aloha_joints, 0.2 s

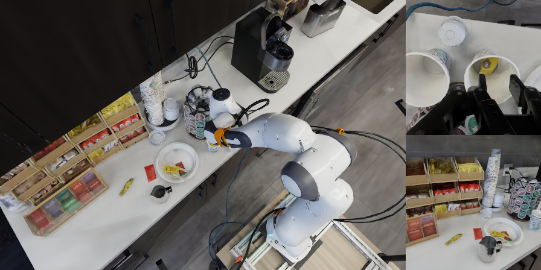R joints 4 2 -8 -134 0 135 -13, 496 -34 169, -4 0 -100, -16 99 1, 35. Camera 100 388 1344, 34 -28 -90, -63 -77 0
[0.074, 0.027, -0.142, -2.341, -0.005, 2.351, -0.234, 0.39]

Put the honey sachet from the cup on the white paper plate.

[0.078, 0.038, -0.139, -2.331, -0.015, 2.361, -0.216, 0.39]
